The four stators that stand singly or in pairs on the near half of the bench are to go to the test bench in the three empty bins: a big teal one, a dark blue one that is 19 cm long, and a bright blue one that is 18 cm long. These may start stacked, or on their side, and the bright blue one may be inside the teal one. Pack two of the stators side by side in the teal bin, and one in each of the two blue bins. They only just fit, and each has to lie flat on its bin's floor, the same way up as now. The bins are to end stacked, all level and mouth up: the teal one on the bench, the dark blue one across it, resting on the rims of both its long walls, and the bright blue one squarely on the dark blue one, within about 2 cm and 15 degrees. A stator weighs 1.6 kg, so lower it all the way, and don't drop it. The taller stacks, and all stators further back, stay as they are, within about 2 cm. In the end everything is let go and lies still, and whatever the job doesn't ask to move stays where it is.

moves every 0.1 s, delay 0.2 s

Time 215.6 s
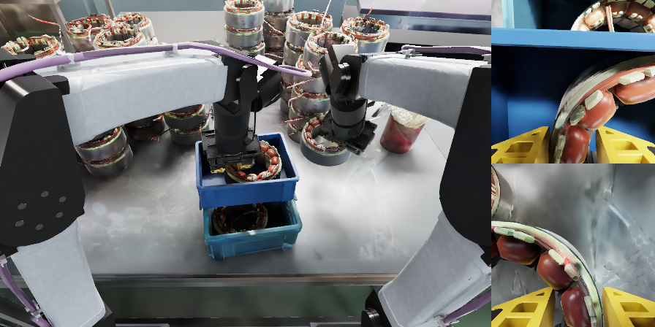C547 R559607361533588534573499431028 L491606345494597522598502518028

L493503492
L492505492
L492507492
L492509492
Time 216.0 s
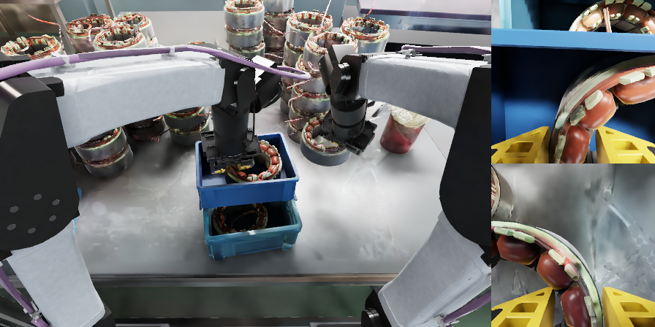C547 R558607361533588534573499431028 L491606345495597523598500518028

L492509492
L492509492
L492509492498498502490
L500500500500500500490
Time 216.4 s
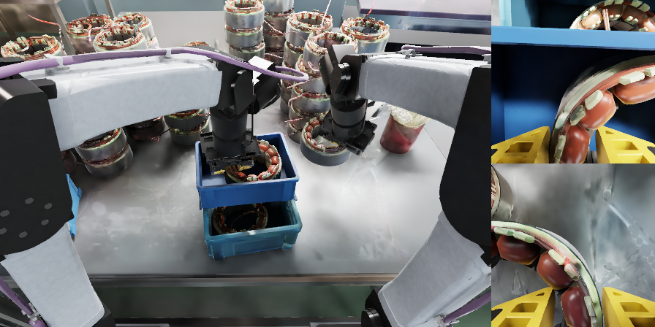C547 R558607361533588534573499431028 L491606345497597525598499518028

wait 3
L500500500500500500514
L500500500500500500511
L499500500500500500510
L494511493496500504500
L493520491493500506500
